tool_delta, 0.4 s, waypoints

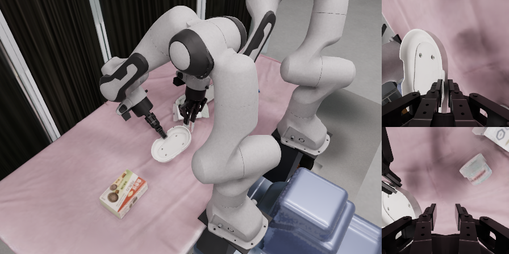R 5 941 834, -16 96 -22, 72 26 64, 27. L -100 970 783, 57 71 -41, -23 62 75, 8. Camera 1086, 1 76 64, 100 -1 0

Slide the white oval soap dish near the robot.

R518504486499496464502 L505508504488494443492
